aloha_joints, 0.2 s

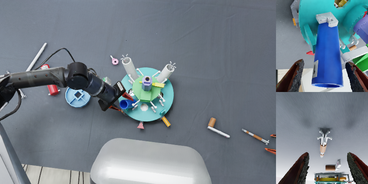R joints 1 90 -75 31 -36 99, 277 -477 50, 20 50 -85, -93 37 0, 47. L joints -25 136 -62 -3 53 -106, 351 90 131, -13 -60 -79, 66 -65 38, 53. Camera 159 23 1027, 26 3 -96, 10 -99 0
[-0.440, 2.378, -1.087, -0.060, 0.920, -1.855, 0.64, 0.026, 1.563, -1.313, 0.546, -0.631, 1.721, 0.57]

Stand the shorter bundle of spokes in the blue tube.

[-0.440, 2.378, -1.087, -0.060, 0.920, -1.854, 0.65, 0.015, 1.575, -1.310, 0.508, -0.609, 1.772, 0.40]
